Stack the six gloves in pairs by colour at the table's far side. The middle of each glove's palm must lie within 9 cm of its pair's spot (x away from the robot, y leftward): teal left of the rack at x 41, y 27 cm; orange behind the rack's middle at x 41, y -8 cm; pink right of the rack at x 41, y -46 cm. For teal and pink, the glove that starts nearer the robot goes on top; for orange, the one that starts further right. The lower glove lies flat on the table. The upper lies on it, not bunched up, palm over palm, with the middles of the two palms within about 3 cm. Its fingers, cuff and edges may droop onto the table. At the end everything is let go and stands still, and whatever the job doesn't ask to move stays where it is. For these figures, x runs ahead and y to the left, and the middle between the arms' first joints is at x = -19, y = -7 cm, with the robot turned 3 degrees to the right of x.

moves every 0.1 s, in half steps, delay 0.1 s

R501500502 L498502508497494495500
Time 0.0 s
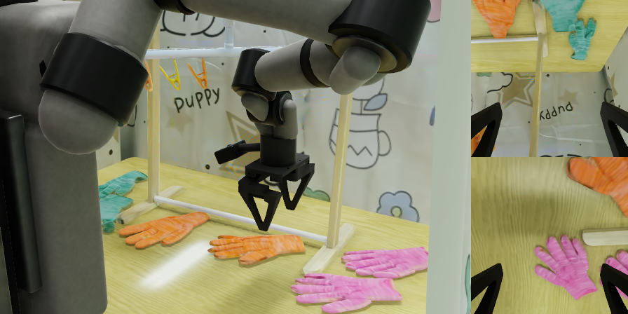C519 R517600468501600500554499584089e533514393 L422558519530584545416501554089e341549467

R499500506502498503500 L498504516495488489500
R498500508502496506500 L497506525489478479500
R501502509502496506500 L496504534485472474500
R503502508500496507500e496482505 L495506541482464469485
R501502509499494510500e495480508 L494506549479460464485
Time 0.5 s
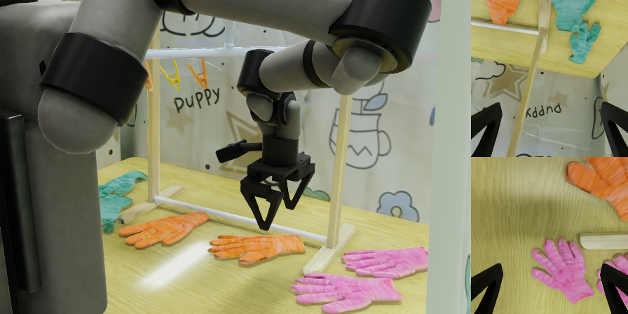C519 R517601468498600501552501586089e533513393 L422559525535583543410517539085e341552464

R505496518504494509500 L494510549477460465493e509538487
R499496524506492510500 L491512549477460465500e512540490
R499502520505490511500 L494504549480460465500
R498506516501490513500 L497506547478462466500
R498506516503488515500 L498516544474462467500
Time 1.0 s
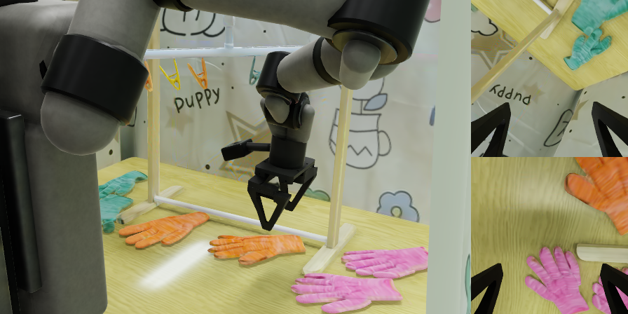C519 R518602471489599502545503589089e533512393 L420562538545579541414550498073e343559461

R499508517504488514500 L498516544474462467500e512530497
R497508518504486514500 L496518545473460465500e515532497
R497508518503486512500 L498514544476460466500
R494506520505484511500 L503518541477462467500
R492508522506480510500 L507528536472464468500
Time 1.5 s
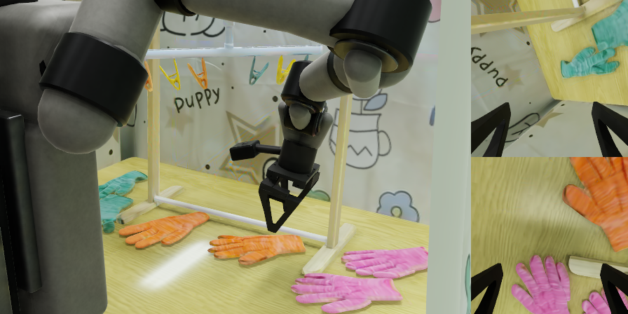C519 R519604474479598502536506593089e534514394 L419566548553575540437566460073e345564460

R495508522507478507500 L507530533472464468500
R497510521506478506500 L509528532472464468500
R494510520507476503500 L512534530472464468500
R492510522508476502500 L513536532472462468500e513518513
R492508524507474500500 L514540529471462469500
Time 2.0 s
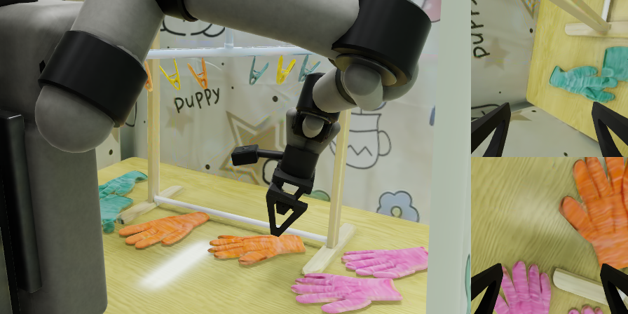C519 R518608478473596502517503598089e535518396 L420576558559569541476564427073e346566462

R493510523508474497500 L516540528470462472500
R492510524507476496500 L516542528471462473500
R490512525507476496500 L517544530469462475500
R491512530506476494500 L515546531469458477500
R489512531506476494500 L513546535468456480500
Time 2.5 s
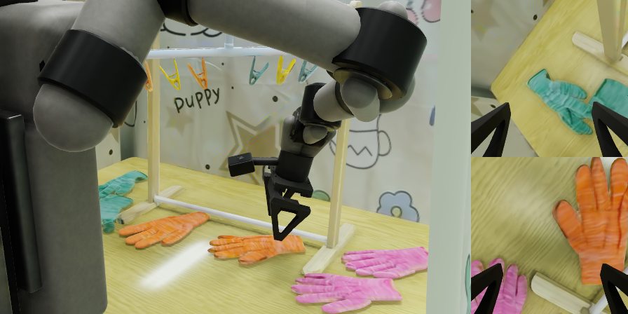C519 R517612483476597501493498600089e535523401 L425591565560567543522538410073e352571468

R487514535505476492500 L514546534469456484500e534506549
R486516537505478490500 L515546535467456490500e543508556
R483518540502480489500 L515546538467456497500
R481518536501482490500 L517542541468454499500
R479516535502486492500 L518542543470454505500
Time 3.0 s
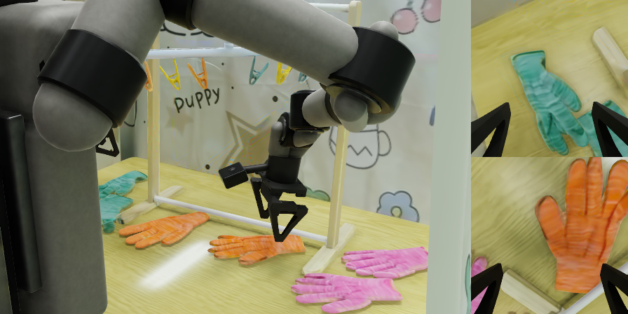C519 R516616490485599500476497597089e535528408 L427605572549576543556510418073e361574479

R480516532500490493500 L521544544470456509500
R484514527499492491500e492508536 L520536542475462513500
R485512524500494493500e492506531 L519530538480470513500
R491504523501496494500 L518518529488482510500
R497498525501498494500 L512514519491488508500
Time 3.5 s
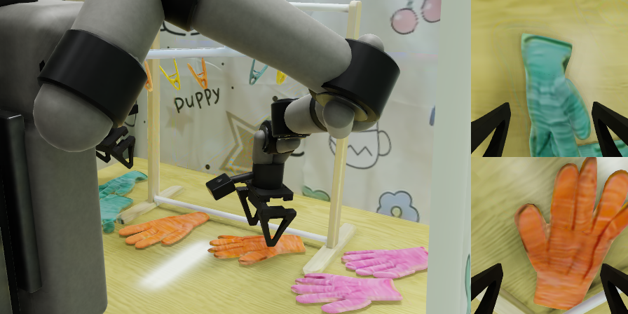C519 R512621495493600497467500594089e534532416 L431618582525590535583499444073e386575494

R498496516 L505506508495494503500
R498494511 L502502503
R501494509
R500494507
R500494507
R500494507
R499496506
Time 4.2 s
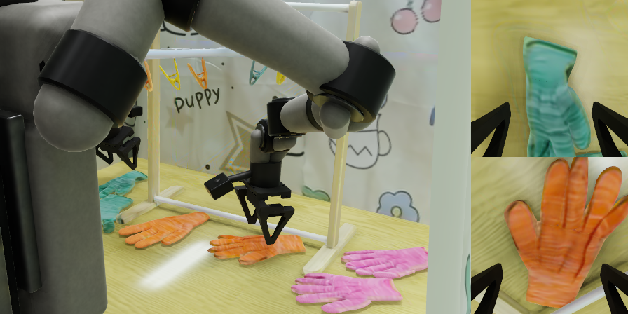C519 R512622498495600497466501594089e533533418 L431619583521592533585499447073e391573497

R499498503
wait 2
R504502502 L502502503498500501500
R508504505 L504504507
R509504506 L505502511501498502500
R506504506 L503502512
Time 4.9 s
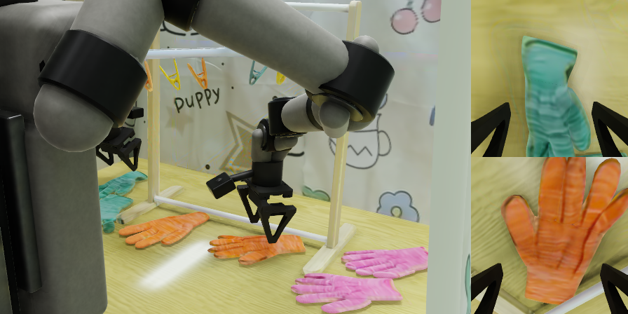C519 R513622499496600498467501595089e533533419 L432620584520593532585499448073e392572498

R503504505 L505504511500498500500
R503504505 L504502509
R502506503 L502502511
R501510502 L504504509501500502500e498486511
R502512503 L504508509e499484513
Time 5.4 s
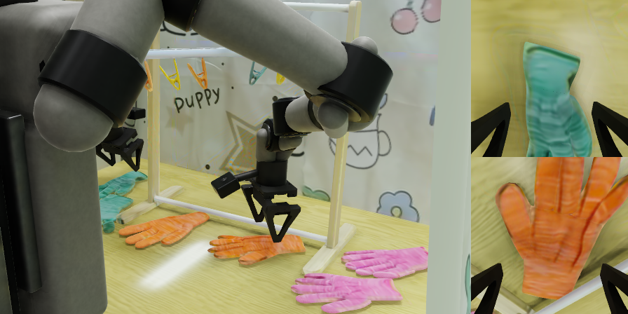C519 R515622500496600498467501595089e533534420 L433622586520593531586499449073e394571499

R502512503 L502506511
R502510503 L496502512
R502510503 L498504511501498502500
R503510505 L499506510
R502510506 L500506512
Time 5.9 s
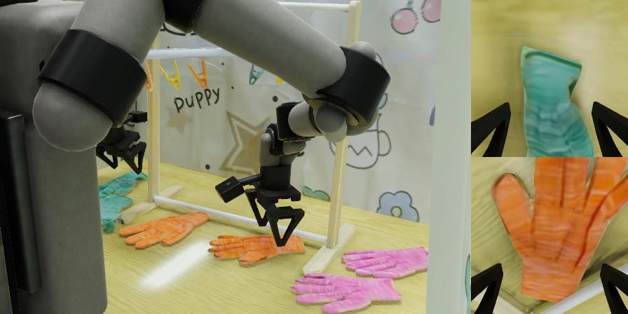C519 R517624500496600497467502595089e532535421 L433624587518593531586500449073e394569501

R500510504 L506506510500500500500
R498508504 L503504508
R497510502 L502502506
R497512502 L503506505
R497514502 L504510502
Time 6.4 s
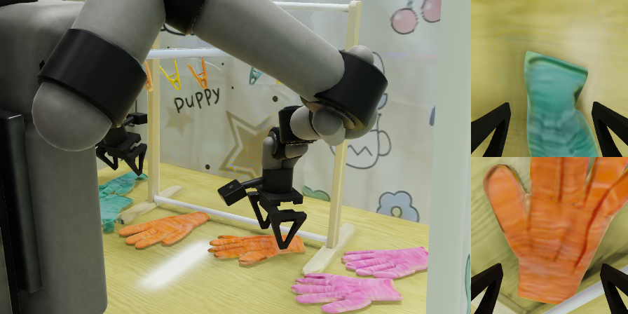C519 R518626501496600497467502595089e532536421 L433625589517594531586501450073e396567503

R498512501 L504512502e494490506
R497512502 L504512502e495488508
R497512502 L496508505
R497514502 L491506508
R496510500 L497504507
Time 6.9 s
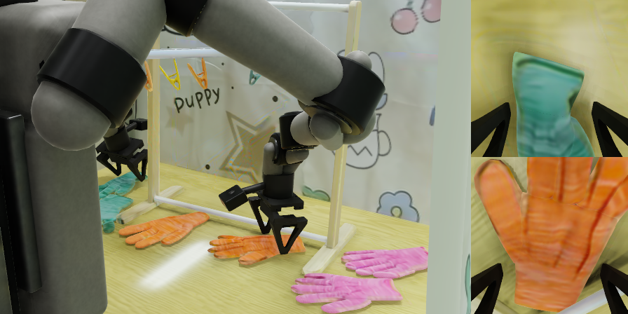C519 R519629501496600497467502595089e531538422 L435629588518594530586499449073e396566503

R496510500 L498506504
R496512500 L499508503
R496514500 L499510503
R500500500500500500500 L500500500
R500500500 L500500500
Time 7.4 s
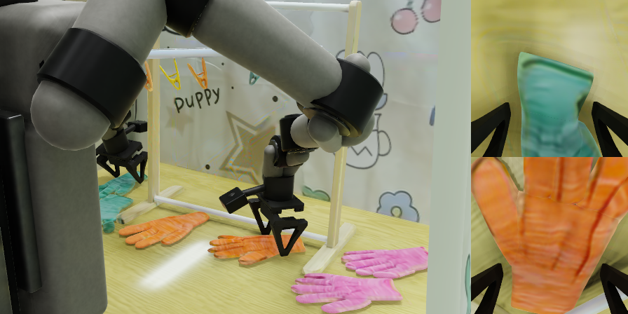C519 R519630502496600497467501594089e531539423 L434631589518594530586500449073e396566503

hold
hold
R497504499 L500502500
R499506498 L500504500
L500504500
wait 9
R498502501
R498500501 L500502500
R500500500501500502495 L500502500500500500495
R500502500500500500495 L500500500500500500495
R500502500500500500494 L500500500500500500494
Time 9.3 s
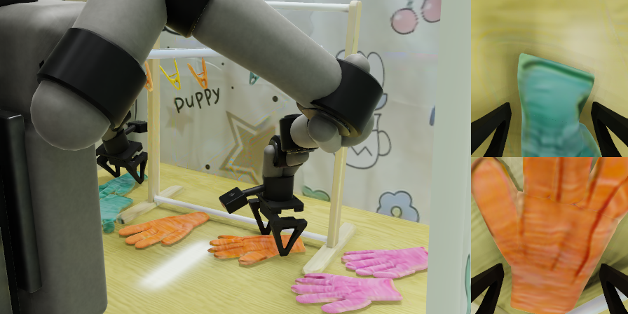C519 R519630502496600497467501594086e531539423 L434631589518593531586500449070e396566503

R497502499501500502494 L499502498498500501494
R497500499501500502494 L500502500498500501494
R499500498500500500494 L500500500500500500494
R500500500500500500494 L500500500500500500494
R500500500500500500494 L500500500500500500494
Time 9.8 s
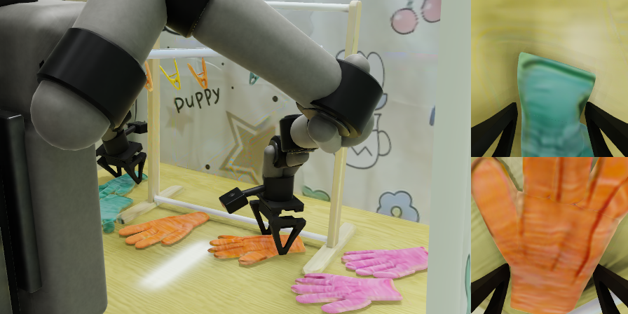C519 R519630502496600497467501594074e531539423 L434631589518594530586500449059e396566503

R500500500500500500494 L499500498500500500494
R500500500500500500494 L500498500500500500494
R500500500500500500495 L497502499500500500494
R500500500500500500495 L500502500500500500495
R500500500500500500507 L500500500500500500495
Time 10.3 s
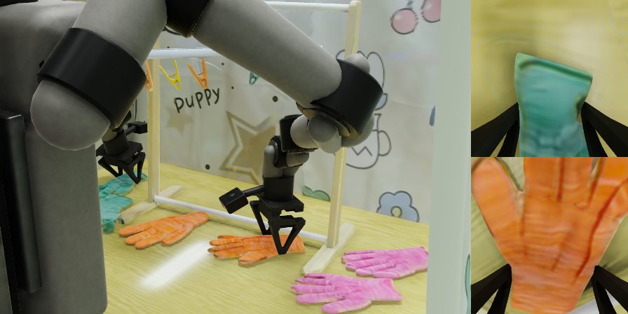C519 R519630502496600497467501594071e531539423 L434631589518594530586500449053e396566503

L500500500500500500507
hold
hold
hold
R499496498 L500490500500504500500
R496492498 L500480500500508500500
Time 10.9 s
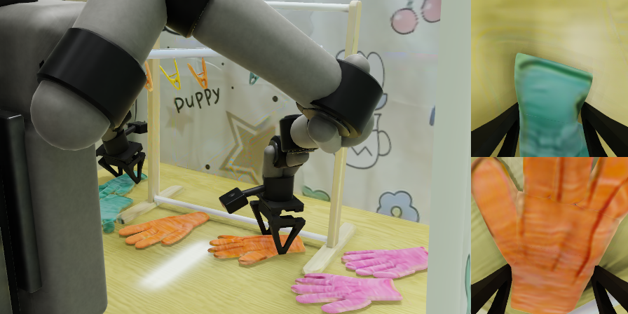C519 R519630502496600497467501594071e531539423 L434631589518594530586500449053e395565504

R487492491500496500500 L500478504502530499500
R482496483500494500500 L497480507503550498500
R472500475500490500500 L490478511507558500500
R466500472500486500500 L489476512507556503500
R461494480500474500500 L502478503503556501500
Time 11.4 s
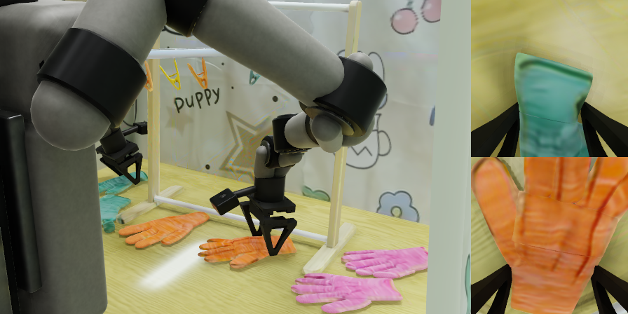C519 R513630498495600497461501592071e532538421 L435630587529593522562499422053e386557506

R461490487500466500500 L513482494502558499500
R460488493502464499500 L506490491500558500500
R458488494501464497500 L500494493499556503500
R456490495500468500500 L499494498502556503500
R459494495500476500500 L504494500503558501500
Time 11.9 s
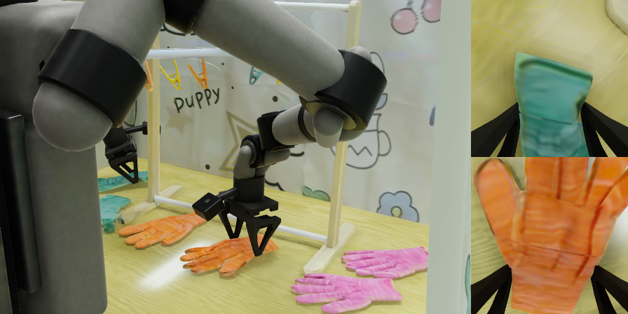C519 R504628495496600496438501579071e532536421 L439628584537593504513499401053e383549509

R468500494502482499500 L504498500501554502500
R469506492501484497500 L509502496501550502500
R475506495500490500500 L515500497501540502500
R481506496500494500500 L514498500501530502500
R492506498 L513498501501518502500e520510501
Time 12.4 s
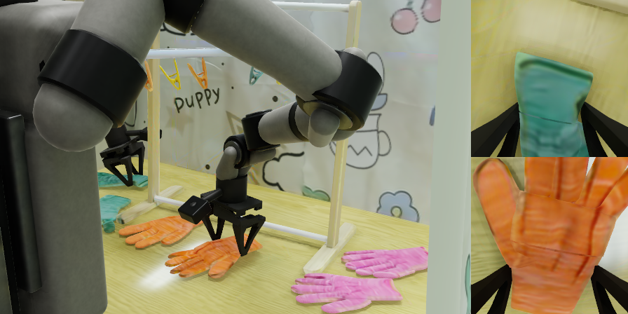C519 R497628494497600496430501571071e531537423 L438630583533594489470500405053e388548510

R493506497 L510500501500508500500e512510500
R495506496498498501520 L503504498500504500521
R496504498498498501520 L505502497500502500521
R496504498500498500513 L501502497500500500514
R498502497
